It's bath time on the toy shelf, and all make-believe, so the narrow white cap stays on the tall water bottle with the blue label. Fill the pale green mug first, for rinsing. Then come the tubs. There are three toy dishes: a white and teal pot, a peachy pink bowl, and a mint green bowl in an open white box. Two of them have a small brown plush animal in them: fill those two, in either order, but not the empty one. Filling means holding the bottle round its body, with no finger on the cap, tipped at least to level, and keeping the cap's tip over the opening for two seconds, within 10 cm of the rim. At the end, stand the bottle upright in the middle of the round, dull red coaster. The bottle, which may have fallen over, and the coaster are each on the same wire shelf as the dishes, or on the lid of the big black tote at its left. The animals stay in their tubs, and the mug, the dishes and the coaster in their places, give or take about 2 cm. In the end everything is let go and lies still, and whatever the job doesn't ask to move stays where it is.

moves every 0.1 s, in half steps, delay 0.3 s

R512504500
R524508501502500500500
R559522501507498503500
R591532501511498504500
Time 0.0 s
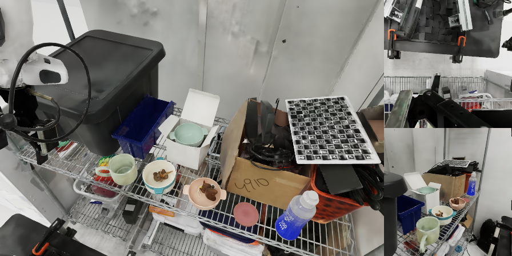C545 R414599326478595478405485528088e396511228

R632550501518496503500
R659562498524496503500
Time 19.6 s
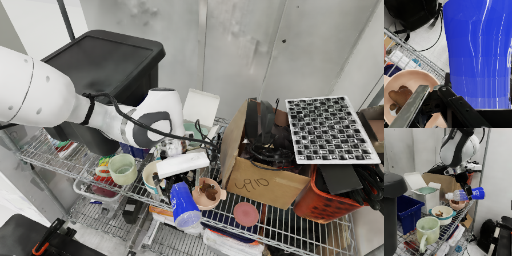C545 R495670341514591460405500468063e410546300

R574514453478512496490
R571520461465508491490
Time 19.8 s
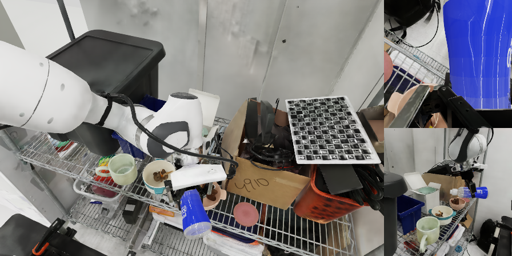C545 R504669334505594467403497477063e418543296

R574524463458506486490
R566524474460502484490
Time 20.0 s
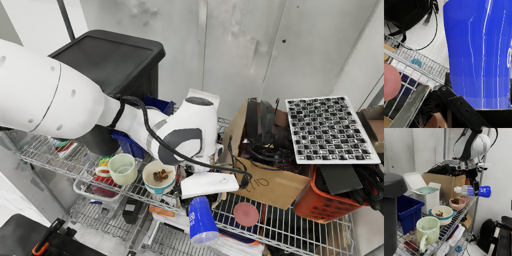C545 R509668329502594467402496482063e422543295

R556522484468500486490
R542516494478498490490
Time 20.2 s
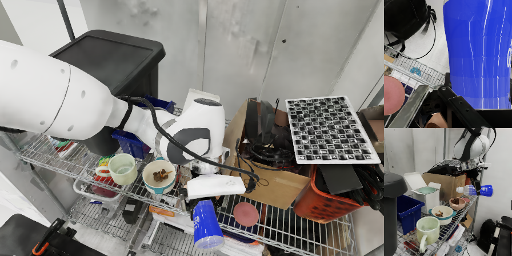C545 R512668326501592461401495486063e424546296

R533510498485496491490
R527506499489496494490
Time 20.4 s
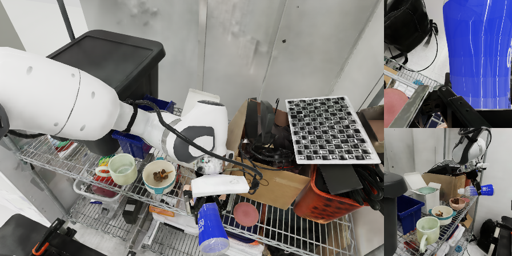C545 R515669324502589455401496487063e425550299

R521502498491496494490
R519502497493498495490
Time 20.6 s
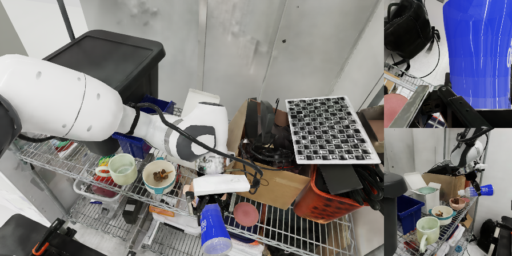C545 R517670323504586450401497488063e425554301

R519504497493498495490
R515506499495498495490
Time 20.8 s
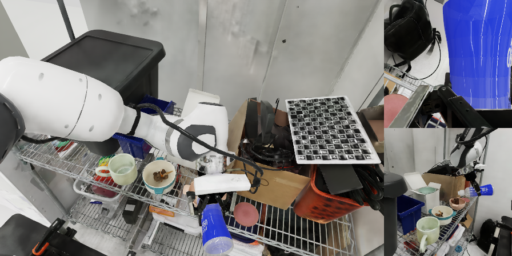C545 R518671323504586449401498488063e426555301

R510506500494498497490
R504504501
